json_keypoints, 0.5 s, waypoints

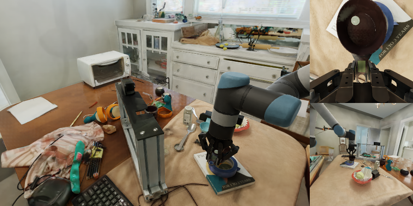R 476 142 111, -2 13 -99, -99 -17 0, 20. Camera 302 568 594, 63 -58 -52, -68 -73 -3
{"arm": {"points": [477.9, 127.0, 230.0, 495.8, 145.5, 111.0, 455.9, 138.7, 110.9]}}

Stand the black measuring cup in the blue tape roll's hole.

{"arm": {"points": [456.8, 114.2, 209.9, 463.9, 134.2, 91.4, 444.2, 130.8, 91.3]}}
